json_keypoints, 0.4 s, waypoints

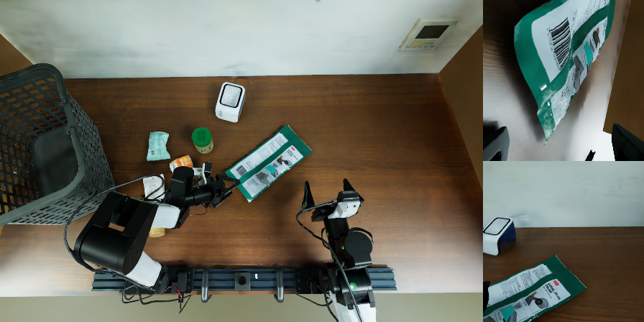R 244 -227 186, 99 9 -7, 9 -99 -6, 100. L 279 37 43, 32 -84 -43, 21 -38 90, 72. Camera 49 -7 860, 37 1 -93, 0 -100 -2
{"right": {"points": [125.0, -238.8, 194.1, 238.8, -167.8, 189.9, 249.6, -287.1, 182.4]}, "left": {"points": [240.4, 138.2, 94.9, 288.0, 19.4, 84.4, 269.1, 54.4, 1.9]}}

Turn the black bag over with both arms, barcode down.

{"right": {"points": [125.0, -238.8, 194.2, 238.8, -167.8, 190.3, 249.6, -287.1, 182.5]}, "left": {"points": [242.3, 143.0, 89.5, 279.3, 19.7, 86.1, 267.2, 53.8, 0.0]}}
